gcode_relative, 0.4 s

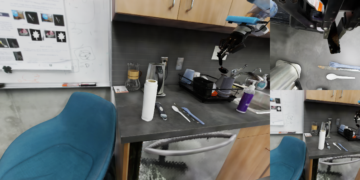R 491 -287 336, 28 38 -88, -95 24 -20, 20. Camera 185 511 370, 76 -53 -38, -55 -83 7

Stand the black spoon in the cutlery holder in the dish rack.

G91 G1 X25.1 Y1.5 Z16.2 A12.4 B-2.3 C-9.7 S0.4
